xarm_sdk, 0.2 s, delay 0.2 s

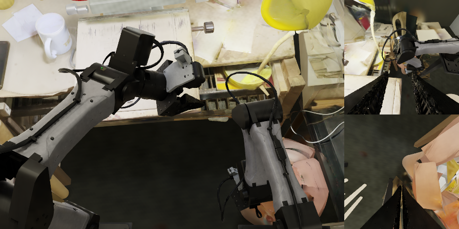R 197 -210 -345, 21 -6 -98, 40 -91 14, 5. L 281 -24 191, 14 -83 -54, -99 -15 -3, 49. Camera -114 7 854, 46 3 -89, 2 -100 -2
right.set_servo_cartesian([197.3, -209.8, -345.2, 171.9, -9.8, 25.1])
right.set_gripper_position(43)
left.set_servo_cartesian([280.9, -24.3, 190.7, -177.0, -57.2, -83.6])
left.set_gripper_position(443)

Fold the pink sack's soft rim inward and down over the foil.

right.set_servo_cartesian([199.3, -240.2, -357.2, 169.0, -7.9, 23.5])
right.set_gripper_position(44)
left.set_servo_cartesian([281.0, -24.2, 190.5, -177.0, -57.2, -83.6])
left.set_gripper_position(452)
